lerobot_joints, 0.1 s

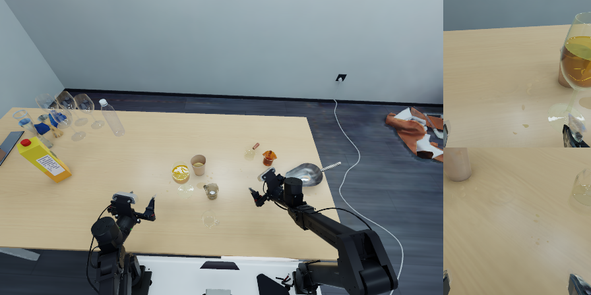R joints 12 78 27 20 -25 -15, 341 -156 95, 66 58 -48, 66 -75 0, 87. L joints 17 6 9 -14 27 6, 237 295 158, 96 -16 -22, -16 -99 1, 86. Camera -86 -2 872, 62 1 -78, 3 -100 1
{"right_j1.pos": 11.6, "right_j2.pos": 78.3, "right_j3.pos": 27.5, "right_j4.pos": 20.4, "right_j5.pos": -24.9, "right_j6.pos": -15.5, "right_grip.pos": 99, "left_j1.pos": 16.8, "left_j2.pos": 6.2, "left_j3.pos": 8.8, "left_j4.pos": -14.4, "left_j5.pos": 26.7, "left_j6.pos": 6.1, "left_grip.pos": 98}

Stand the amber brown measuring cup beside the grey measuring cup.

{"right_j1.pos": 5.9, "right_j2.pos": 82.2, "right_j3.pos": 32.1, "right_j4.pos": 17.9, "right_j5.pos": -28.3, "right_j6.pos": -18.2, "right_grip.pos": 99, "left_j1.pos": 16.8, "left_j2.pos": 6.2, "left_j3.pos": 8.8, "left_j4.pos": -14.4, "left_j5.pos": 26.7, "left_j6.pos": 6.1, "left_grip.pos": 99}
